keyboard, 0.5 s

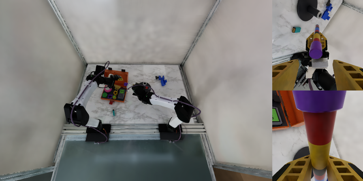R 14 791 503, -24 49 84, 37 -75 54, 21. L -105 714 476, 83 52 19, 35 -76 55, 55. Camera 969, 2 87 50, 100 -2 0

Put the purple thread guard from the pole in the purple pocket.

R> x21 L> d16 f7 w6 i1 q1 x1
